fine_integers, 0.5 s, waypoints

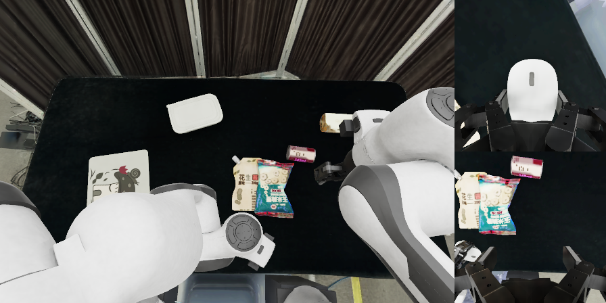R 326 -271 270, 0 0 -100, 5 -100 0, 85. L 191 -41 17, 0 0 -100, -88 48 0, 58. Camera 159 -7 853, 36 1 -93, 5 -100 1
32564,-27064,26986,-31388,-748,35,8490,19066,-4148,1721,15946,-27009,12,5812

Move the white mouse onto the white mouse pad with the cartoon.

32566,-27063,26981,-31393,-752,37,8500,20727,-2035,9031,15886,-27091,-83,1804
